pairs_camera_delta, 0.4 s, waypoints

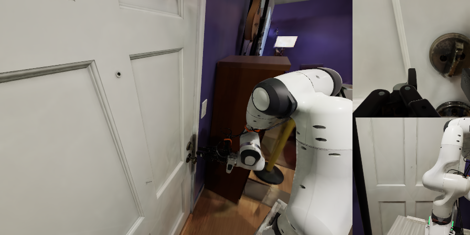R 142 209 841, -93 -11 35, 37 -35 86, 49. Camera 549, -4 -86 -51

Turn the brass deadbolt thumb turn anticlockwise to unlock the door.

position x=-34 y=-12 z=+39 rotation rx=-12.3 ry=+5.6 rz=+14.0 grip=-1
